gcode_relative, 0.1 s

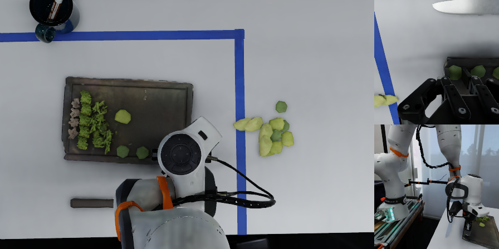R 448 -21 38, -1 1 -100, 19 98 1, 30. Camera 450 -32 1117, 7 -1 -100, -15 -99 0

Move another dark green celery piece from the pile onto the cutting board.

G91 G1 X-0.8 Y2.0 Z-1.9 A0.0 B0.0 C0.0 S0.0
